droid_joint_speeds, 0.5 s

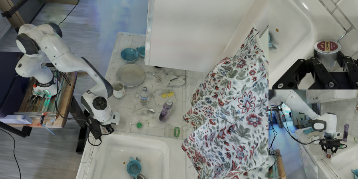R joints -13 25 -24 -112 13 134 -83, 500 -360 226, 0 -1 -100, -64 77 0, 43. Camera 683 -743 1308, -2 53 -84, 100 4 0

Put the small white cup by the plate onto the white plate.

[0.00, -0.01, 0.00, -0.01, -0.01, 0.02, 0.01, 0.99]
